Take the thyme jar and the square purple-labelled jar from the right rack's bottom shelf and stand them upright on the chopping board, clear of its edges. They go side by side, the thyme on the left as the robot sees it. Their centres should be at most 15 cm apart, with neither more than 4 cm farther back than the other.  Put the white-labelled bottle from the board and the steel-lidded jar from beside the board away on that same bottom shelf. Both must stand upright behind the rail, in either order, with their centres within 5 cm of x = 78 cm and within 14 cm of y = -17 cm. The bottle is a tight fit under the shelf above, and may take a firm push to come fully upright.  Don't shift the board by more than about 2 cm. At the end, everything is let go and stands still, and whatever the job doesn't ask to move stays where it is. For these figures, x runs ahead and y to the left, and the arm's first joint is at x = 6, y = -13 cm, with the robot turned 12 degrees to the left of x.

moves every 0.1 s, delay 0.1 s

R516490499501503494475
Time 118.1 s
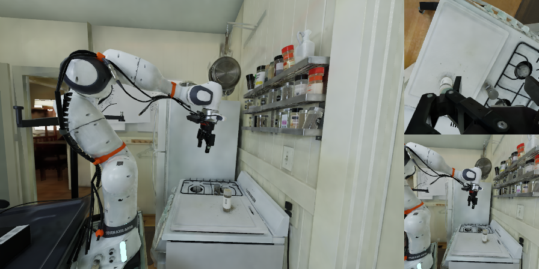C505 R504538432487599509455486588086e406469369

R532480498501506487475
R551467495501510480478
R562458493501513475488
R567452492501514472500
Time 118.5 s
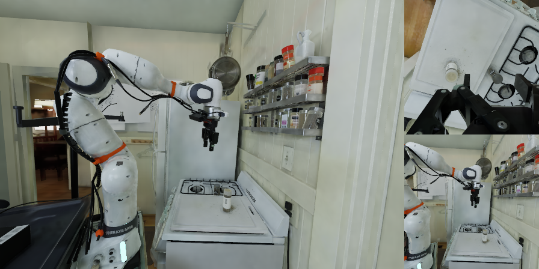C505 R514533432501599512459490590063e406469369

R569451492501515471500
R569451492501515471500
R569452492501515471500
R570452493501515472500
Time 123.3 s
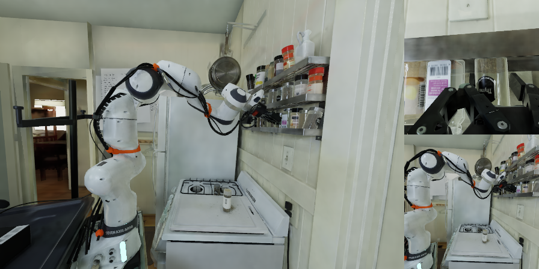C505 R607496429587550494507499600051e444469386

hold
R500501501500501500460
R500501501500501500460
R500500501500501500460
R500500501500500500460
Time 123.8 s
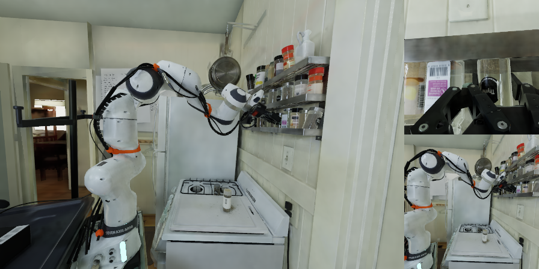C505 R607496429587550493508500600044e444469386

R500500500500500500460
R500500500500500500460
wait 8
R493496502493494499490
R487493505487488498490
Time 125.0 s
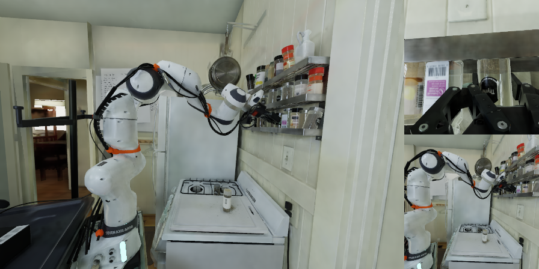C505 R607496429587550493507500600043e444469386

R482490506479483497490
R478489505475482496490
R478490502470485495490
R480492501466488495490
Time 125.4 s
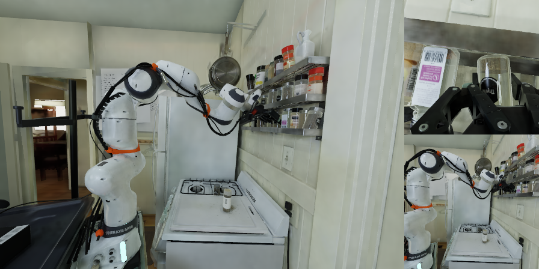C505 R605495432588547496495519598043e442468386

R482494501464490495490
R483497500463492495490
R483496498462494495490
R482495496462495495490
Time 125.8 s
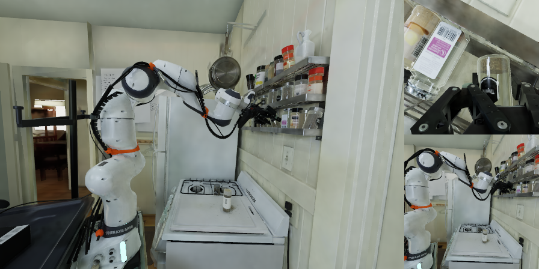C505 R602493433592538489488552585043e440468386

R481494494463496495490
R480493493463496495490
R475491492465499497490
R471488491467502499490
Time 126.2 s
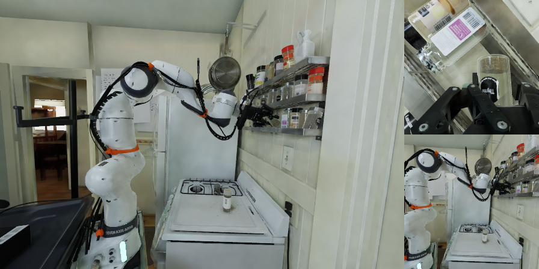C505 R600491432595526481491579561043e437468387

R459489493478503500490
R449490494488503500490
R442495493498507500490
R438502490505512500490
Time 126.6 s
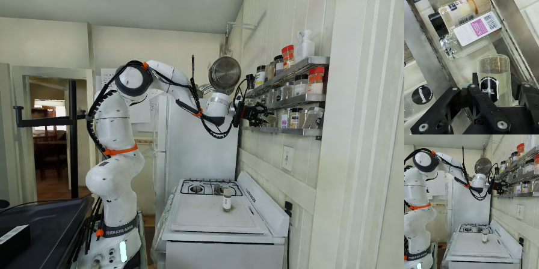C505 R591487430594519473495589546043e429467388

R438512492514520500490
R439521494522526499490
R444539500528528498490
R451554505530526497490
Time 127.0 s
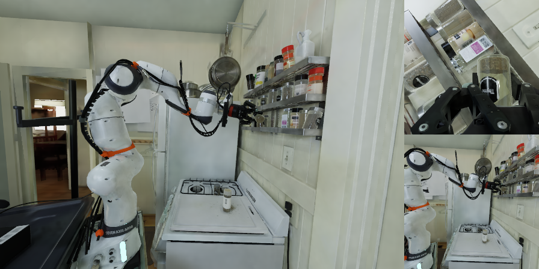C505 R577489429588524458506580559043e421467389

R464573511529519497490
R475586515527513496490
R482595517525509496490
R485598518524508496490
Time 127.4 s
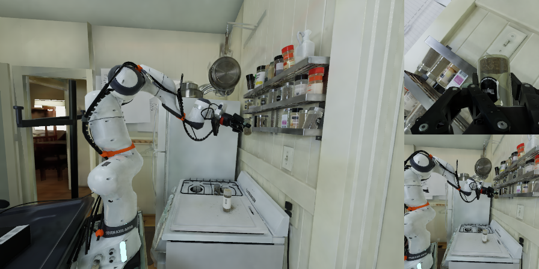C505 R566508433580534450523559578043e421467391

R485597520523507496490
R486595522523505495490
R487594523523504494490
R488594524524504494490
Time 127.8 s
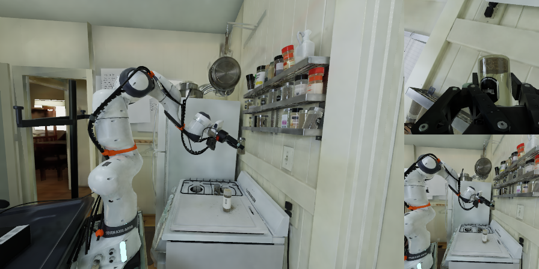C505 R561540440578542454534534588043e430468393

R488595523523504494490
R488595523523504495490
R488593519519503497490
R489591514516502498490
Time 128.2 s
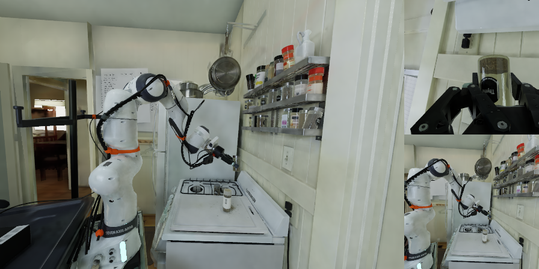C505 R559563445579546459540513591043e441470395

R490585507512501499490
R491580501508501500490
R492568497504501501490
R494557496
